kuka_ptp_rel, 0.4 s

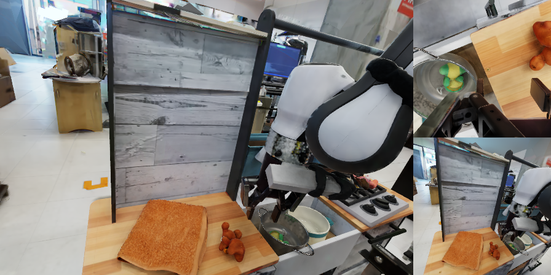R joints 11 49 5 -116 -14 165 47, 540 177 182, 2 2 -100, 32 95 2, 60. Camera 261 481 514, 84 -38 -38, -35 -92 15

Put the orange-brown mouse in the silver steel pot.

PTP_REL {A1 2.95, A2 -0.47, A3 0.32, A4 0.79, A5 0.06, A6 -1.32, A7 2.50}
GRIP(70.6)
